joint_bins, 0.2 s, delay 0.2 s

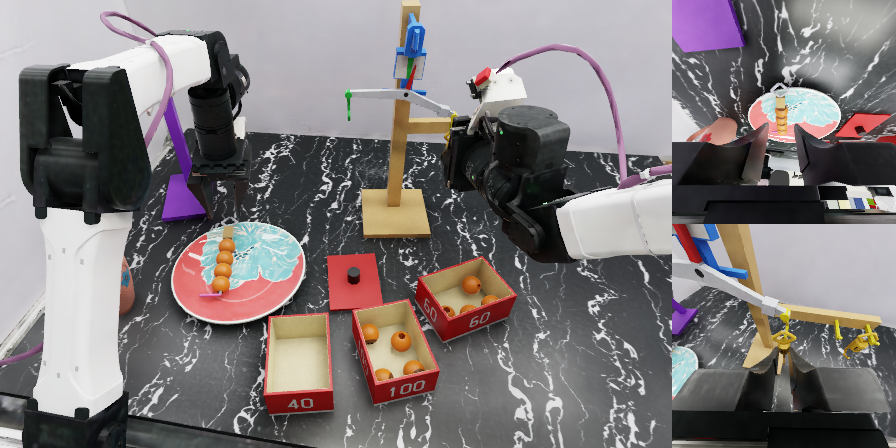R joints 31 100 55 38 11 2, 466 -67 181, 94 33 -12, 33 -94 1, 16. L joints -2 128 118 -80 -4 -15, 401 293 88, 0 5 -100, 23 -97 -5, 41. Camera -106 12 552, 72 13 -68, 16 -99 -2

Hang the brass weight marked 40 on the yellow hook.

128 128 128 128 128 128 0 128 128 128 128 128 128 118
